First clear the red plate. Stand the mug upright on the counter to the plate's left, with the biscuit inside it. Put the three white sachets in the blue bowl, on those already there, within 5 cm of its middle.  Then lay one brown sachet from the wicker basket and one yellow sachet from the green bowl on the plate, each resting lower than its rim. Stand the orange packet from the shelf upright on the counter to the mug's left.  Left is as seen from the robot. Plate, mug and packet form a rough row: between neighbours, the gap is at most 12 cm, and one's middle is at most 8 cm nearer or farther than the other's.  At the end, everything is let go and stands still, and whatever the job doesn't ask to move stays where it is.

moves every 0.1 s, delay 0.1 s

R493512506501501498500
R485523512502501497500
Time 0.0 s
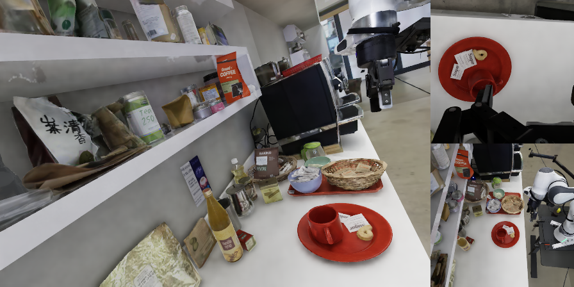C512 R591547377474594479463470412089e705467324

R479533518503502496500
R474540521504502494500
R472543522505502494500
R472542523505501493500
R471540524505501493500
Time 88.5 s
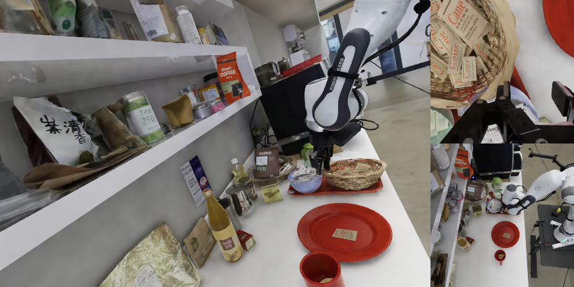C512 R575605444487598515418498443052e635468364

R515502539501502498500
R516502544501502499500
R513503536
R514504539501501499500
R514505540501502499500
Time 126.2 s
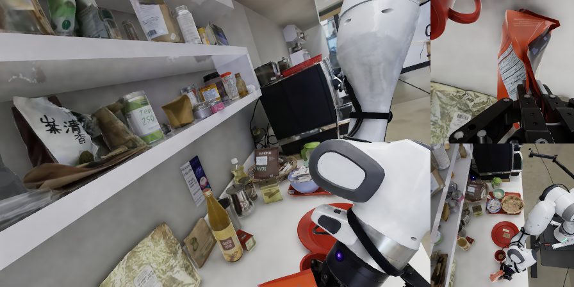C512 R506610323432573504503509400010e611480353

R486506507498503503491
R486506507498503503491
R486503506498503502491
R486500506498503502491
R486497506498503502491
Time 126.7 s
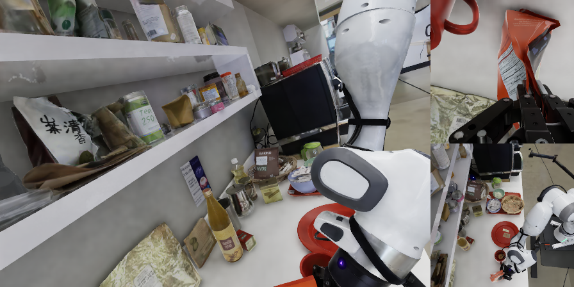C512 R506614323432573505503509400010e610482354

R487497506498502502491
R487497506498502502491
R488497506498502502491
R489497506498502502491
R492498504
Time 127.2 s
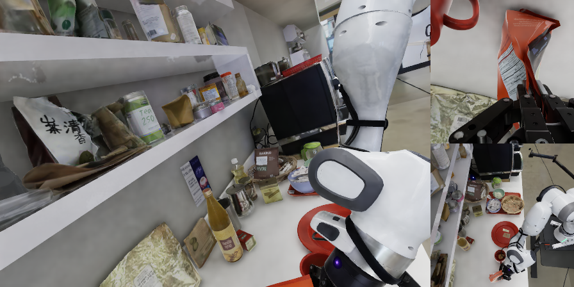C512 R504613324431573505502508400010e609483354

R496499502
hold
hold
hold
hold
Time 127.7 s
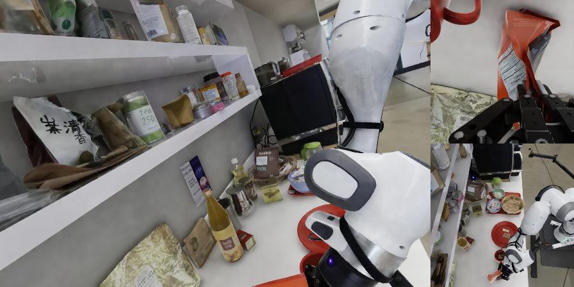C512 R502613325431572504501507400010e609484356

hold
hold
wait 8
R501499501501500500540
R501499501501500500540
R501499501500500500540
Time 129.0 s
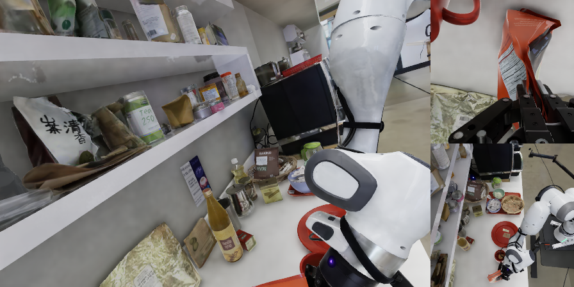C512 R502613325431572504501507400016e609484356

R501499500500500500540
R501500500500500500534
R502501500500500500524
R501501500500500500514
R501501500500500500505
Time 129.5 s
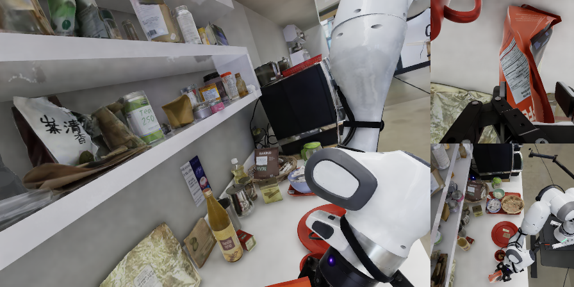C512 R502613325430572504501507400062e609483356

hold
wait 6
R512489500500500498500
R525479501500501496500
R537469501500501494500
R545461501500501492500
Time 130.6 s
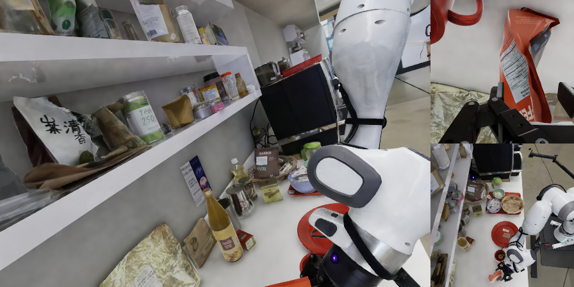C512 R505611325431572505500507400064e611481355

R548457502501500491500
R550456502501500492500
R537467501501499494500
R525479500501499496500
R513490499500498497500
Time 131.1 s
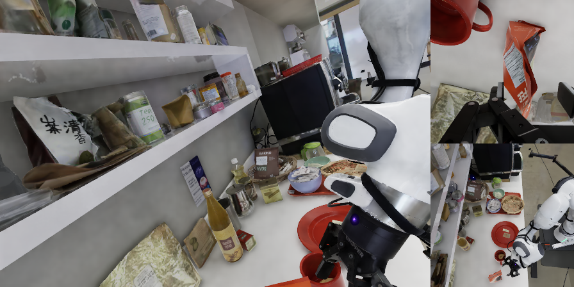C512 R519598326437577506499507400064e625469348

R507498498499498497500
R503502497499498497500
R501502496499498497500
R500501496499498498500
R499501497
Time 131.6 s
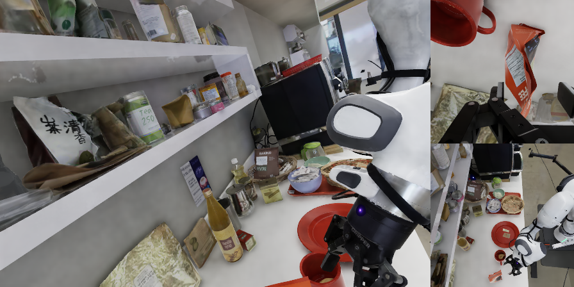C512 R521596326438578507499507400064e628467347

R499501499
R498501500
R498501500
R497501500
R497501500
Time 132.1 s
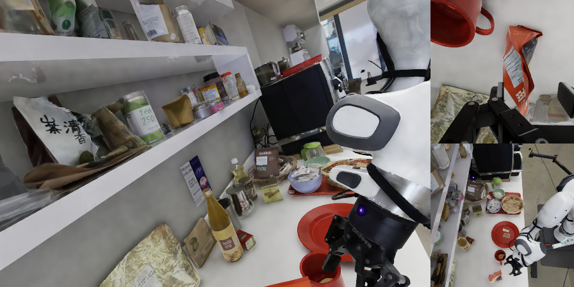C512 R522597325438579506500507400064e628467347

R497501499
R498501498
R498501498
R499501498
hold
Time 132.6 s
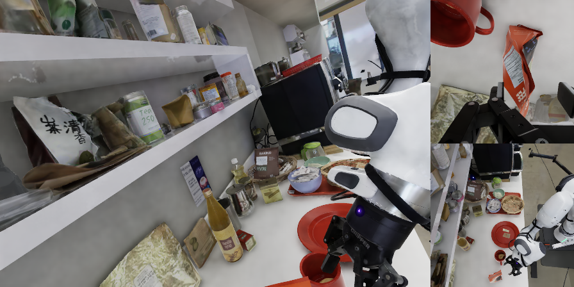C512 R521597325438579505500507400064e628467347

hold
hold
hold
hold
hold
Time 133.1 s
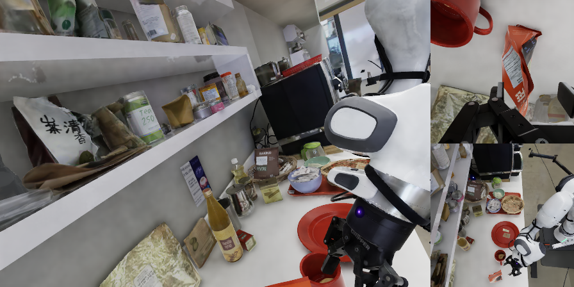C512 R521597325439579505500507400064e627467348

hold
hold
hold
hold
hold
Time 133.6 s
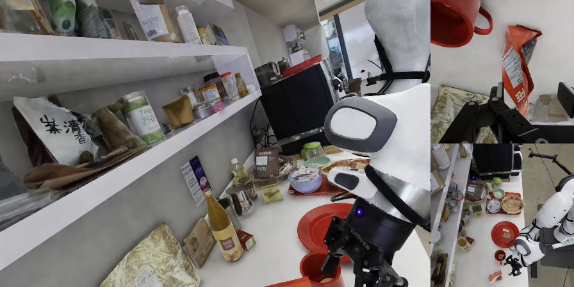C512 R521597325439579505500507400064e627467348

hold
hold
hold
hold
hold
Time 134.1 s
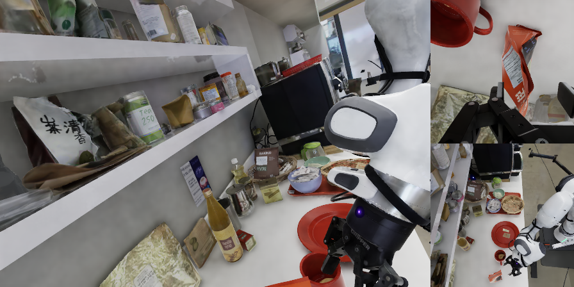C512 R521597325439579505500507400064e627467348

done
